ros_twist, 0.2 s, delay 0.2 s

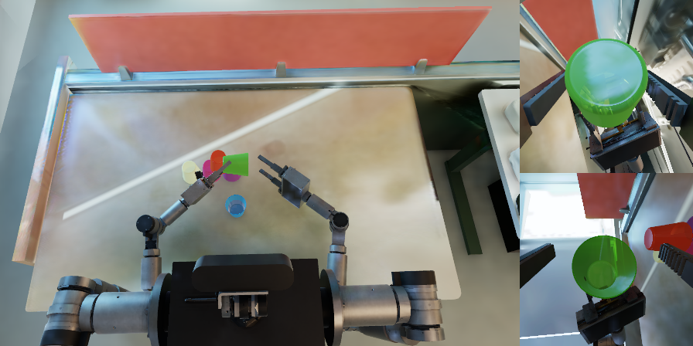R 451 -52 290, 65 75 -8, -6 -5 -100, 92. L 455 63 291, 63 -76 18, -33 -5 94, 63. Camera -23 -19 1367, 38 -2 -92, -3 -100 1

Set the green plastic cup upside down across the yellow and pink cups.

right_twist: {linear: {x: -0.048, y: 0.065, z: -0.007}, angular: {x: -0.89, y: -0.44, z: 0.47}}
right_gripper: {position: 0.092}
left_twist: {linear: {x: 0.061, y: 0.096, z: 0.000}, angular: {x: 1.00, y: -0.01, z: 0.03}}
left_gripper: {position: 0.051}
